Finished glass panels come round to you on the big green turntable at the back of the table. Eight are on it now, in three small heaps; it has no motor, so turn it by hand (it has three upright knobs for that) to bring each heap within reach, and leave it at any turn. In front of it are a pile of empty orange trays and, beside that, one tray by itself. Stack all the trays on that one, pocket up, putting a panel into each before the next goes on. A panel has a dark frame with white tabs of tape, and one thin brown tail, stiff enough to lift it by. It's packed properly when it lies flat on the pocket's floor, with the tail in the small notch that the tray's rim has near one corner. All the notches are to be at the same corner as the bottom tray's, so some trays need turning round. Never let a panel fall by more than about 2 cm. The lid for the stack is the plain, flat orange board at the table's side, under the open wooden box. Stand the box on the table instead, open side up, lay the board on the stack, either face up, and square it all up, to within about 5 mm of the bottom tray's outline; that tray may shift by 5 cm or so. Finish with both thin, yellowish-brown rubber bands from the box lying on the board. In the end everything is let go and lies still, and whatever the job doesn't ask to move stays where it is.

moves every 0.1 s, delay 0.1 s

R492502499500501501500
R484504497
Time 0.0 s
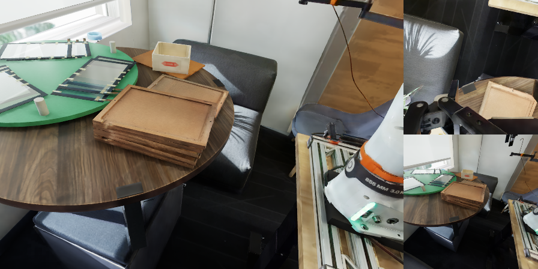C540 R551518418526595519498520402088e629452336

R463509493499503504500
R442513490498505506500
R424516487497507508500
R414517487496509508500
R408518488496509508500
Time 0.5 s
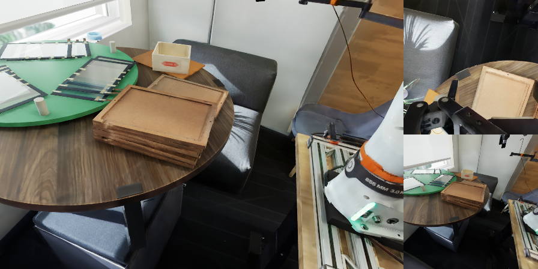C540 R534523413520597516492518402088e622451339

R406519489496510508500
R406519490496510508500
R406518489496510508500
R406517489495510508500
R406517489495510508500
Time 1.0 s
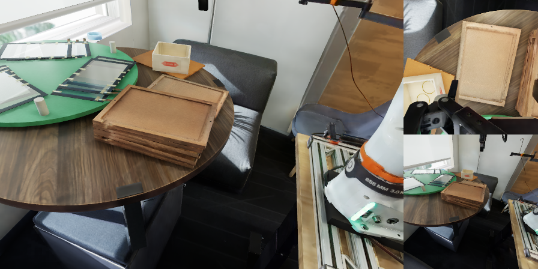C540 R503531407513599510481512403088e601453347

R405517489495510508500
R405517489495509508500
R408517489495509508500
R411516490495509508500
R428512493496507506500
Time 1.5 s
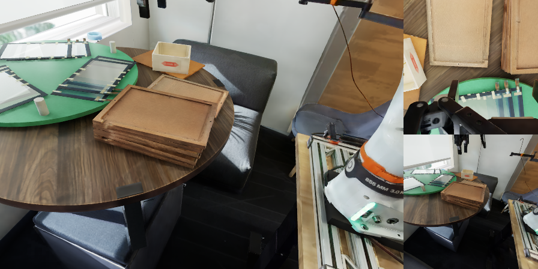C540 R472538401504600503470504405088e582459353

R443508496497506505500
R463502498498504503500
R478498499498503503500
R487495499498502502500
R493494498498502501500
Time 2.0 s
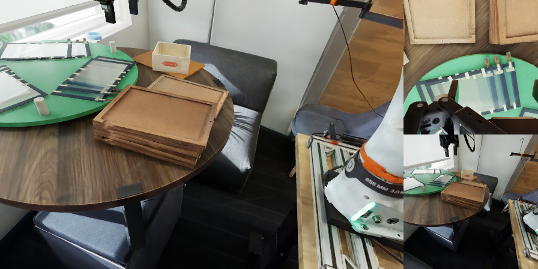C540 R459542400501600502467502406088e571466356

R495495498
R496496498
R498498498
hold
hold
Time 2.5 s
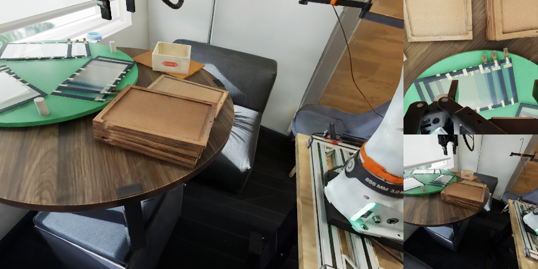C540 R458540399500600500465500406088e570466356

hold
hold
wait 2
R500495500
R499490499500498500500
R496509496500494500478
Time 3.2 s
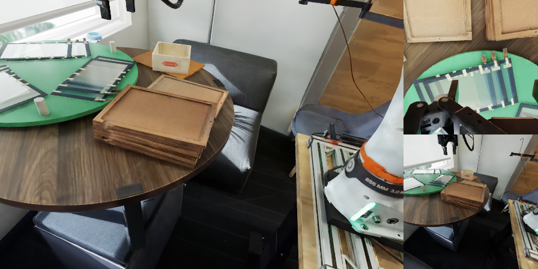C540 R458539400501600500465500406087e569467356

R492530493500489501478
R489555489500485500460
R486573488500482501468
R487577489501482501461
R488574490501482502470
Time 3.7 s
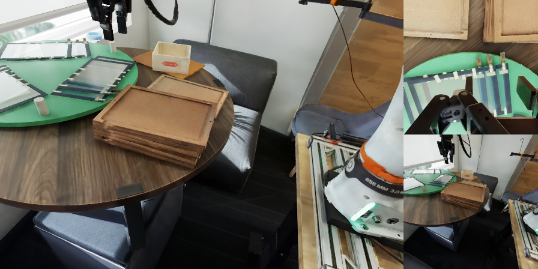C540 R454559396502600498480499402043e565471357

R492555493502485502474
R494537495502488503483
R497517497502491503493
R499505499503494503500
R501500500503495502500
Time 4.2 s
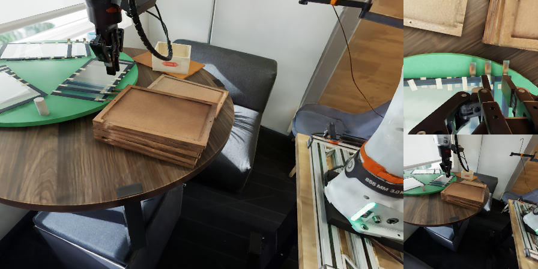C540 R452571394502600498489498401021e561474358

R501499500503496502500
R502499500503496502500
R502499500503496502500
R503499500502497502500
R504499500502498501500
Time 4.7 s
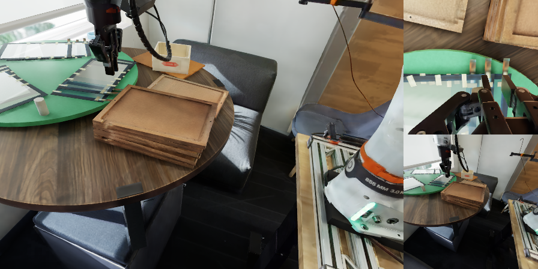C540 R451572394500600499492499400021e561474358

R505498500
R504498500
R502498499
R501499500
R499501500
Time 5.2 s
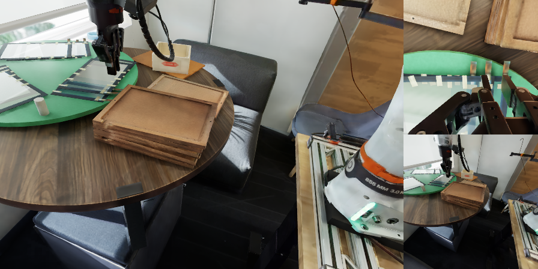C540 R453571394500600500492500400021e563473357

R499501501
R498502501
R498501501
R498501501
R498501501
R498501501
R498501501
R498501501
R498501501
R498501501
R498501501
R498501501
R498507500
R498513500
R498522499
R499528499
